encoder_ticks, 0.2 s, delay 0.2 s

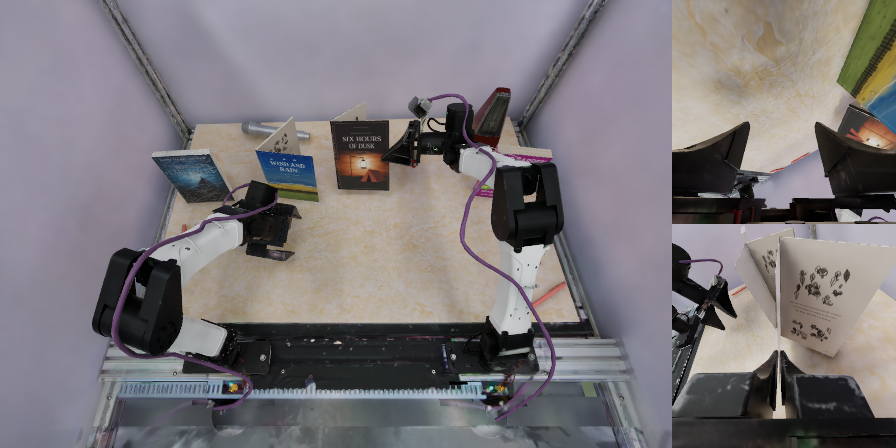R joints 7 125 89 12 -73 -4, 489 -88 161, 15 98 -12, 92 -19 -35, 2. L joints -19 84 47 -28 0 -96, 300 167 71, 38 -13 -92, 90 -19 40, 90. Camera -108 20 863, 48 3 -87, 0 -100 -4
2123,3475,3064,2182,1218,2001,2,1828,3005,2579,1729,2047,952,90

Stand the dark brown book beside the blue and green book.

2124,3454,2878,2483,1222,2015,0,1828,3005,2579,1729,2047,952,90
